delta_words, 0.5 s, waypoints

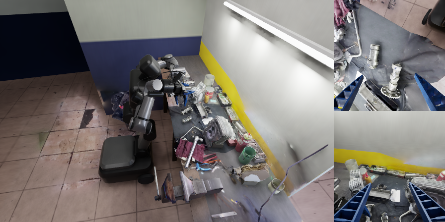R 159 674 922, 87 31 37, 39 0 -92, 75. L 123 949 1066, 11 86 -49, -57 46 68, 101. Camera 1060, 0 70 72, 100 0 0

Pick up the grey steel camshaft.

R right 0 tipaway 0 open 1 L right 33 down 15 away 23 tipaway 15 cw 4 tipright 12
